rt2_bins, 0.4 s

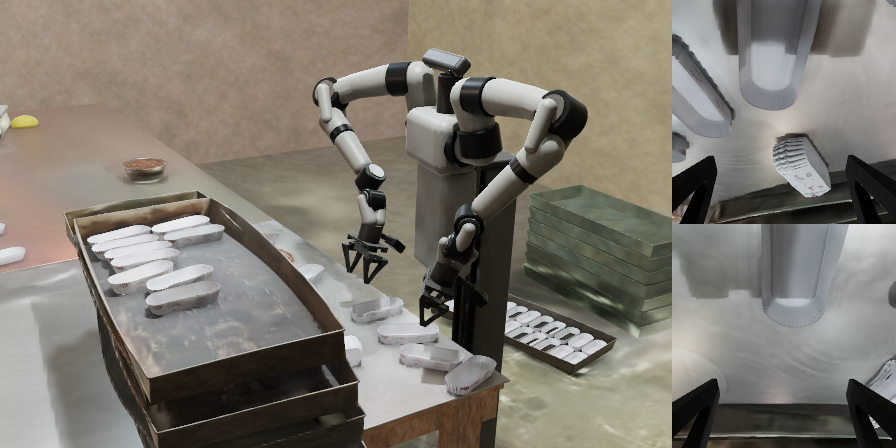R 203 -30 122, 29 7 -95, -18 98 1, 81. L 150 250 135, 28 -21 -94, 51 86 -4, 81. Camera 858 1644 914, -31 -89 -34, -94 33 0

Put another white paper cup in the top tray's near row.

0 115 134 117 127 129 127 21 115 130 112 123 130 113 22
